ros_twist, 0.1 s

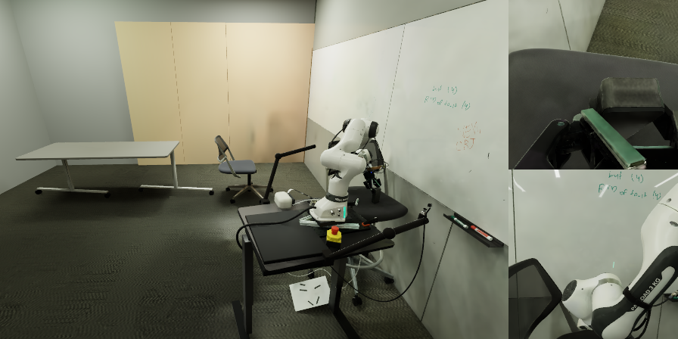R 500 266 -18, 9 -67 -74, -99 -11 -2, 53. Camera -825 -1224 824, 23 91 -35, 97 -24 0

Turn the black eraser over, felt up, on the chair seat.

twist: {linear: {x: -0.004, y: -0.011, z: 0.083}, angular: {x: 0.13, y: 0.04, z: 0.00}}
gripper: {position: 0.012}
